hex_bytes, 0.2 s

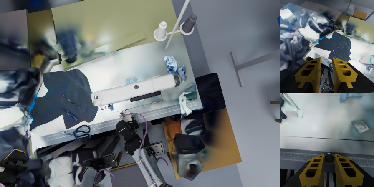R -78 903 -83, -17 84 51, 95 0 31, 18. L -484 552 -188, -45 70 55, 78 0 63, 22. Camera 952, 0 100 8, 100 0 0

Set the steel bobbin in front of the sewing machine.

7D26AA7CD8068077EBFFF800800800800800800C3C
